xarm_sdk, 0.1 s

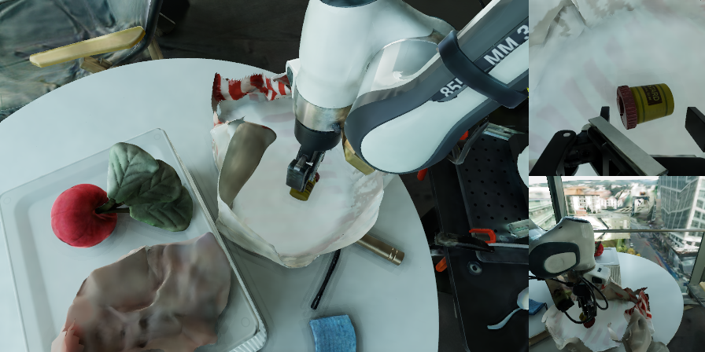R 463 46 67, 1 7 -100, 44 90 7, 74. Camera 518 345 621, 4 -46 -89, -100 -9 0
arm.set_servo_cartesian([463.4, 46.3, 67.4, 175.9, -1.4, 154.1])
arm.set_gripper_position(711)

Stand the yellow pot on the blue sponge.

arm.set_servo_cartesian([445.4, 36.1, 88.8, 174.0, -8.4, 134.2])
arm.set_gripper_position(707)
